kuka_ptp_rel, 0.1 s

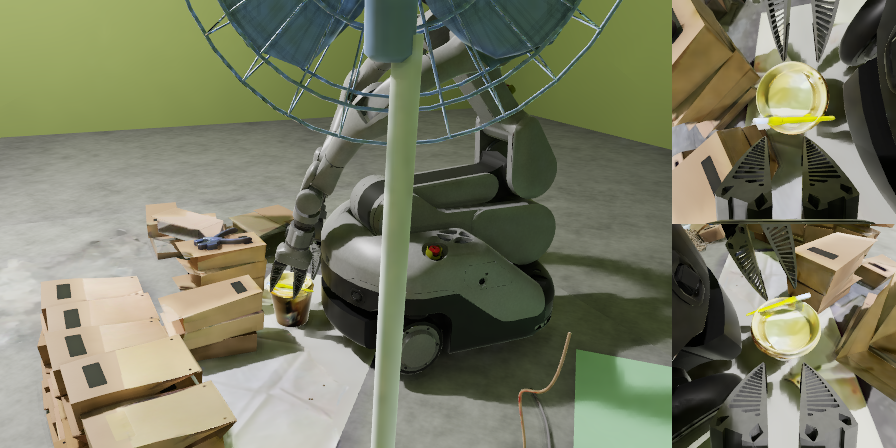R joints -39 -68 -70 -87 40 -3 11, 337 -269 123, 34 40 -85, 76 -65 0, 62. L joints -16 -6 136 -57 -41 19 -14, 443 -126 147, 18 -28 -94, -84 45 -30, 61. Camera 862 1410 936, -33 -88 -34, -93 36 0

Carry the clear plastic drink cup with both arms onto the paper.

R: PTP_REL {A1 0.08, A2 0.09, A3 0.03, A4 -0.01, A5 -0.04, A6 -0.13, A7 0.02}
R: GRIP(62.1)
L: PTP_REL {A1 1.06, A2 -0.58, A3 0.13, A4 2.03, A5 0.42, A6 -0.76, A7 -0.46}
L: GRIP(62.7)
